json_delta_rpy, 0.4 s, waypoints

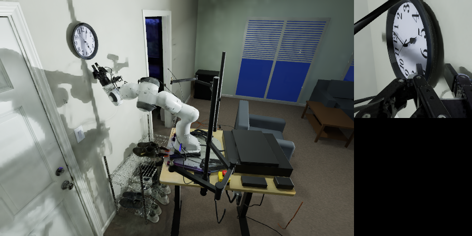R 699 -136 663, 46 -8 88, 87 -18 -47, 34. Camera -85 1192 1012, 9 -86 -50, -99 -11 1

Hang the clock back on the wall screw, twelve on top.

{"arm": {"position": {"x": -30.9, "y": 6.5, "z": -10.0}, "rotation": {"roll": -0.4, "pitch": -0.6, "yaw": -0.1}}}
